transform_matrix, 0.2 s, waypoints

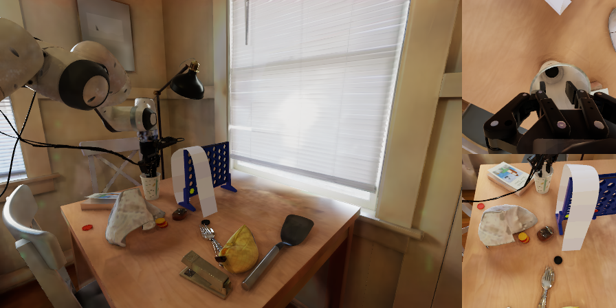R 617 437 100, 1 1 -100, -87 -49 -2, 38. Camera 174 -503 434, 70 68 -23, 70 -71 0
matrix: 0.493 -0.870 0.012 0.617 -0.870 -0.493 0.010 0.437 -0.003 -0.015 -1.000 0.100; gripper: 0.038

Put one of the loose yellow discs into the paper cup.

matrix: 0.498 -0.867 -0.004 0.609 -0.867 -0.498 0.001 0.422 -0.003 0.003 -1.000 0.174
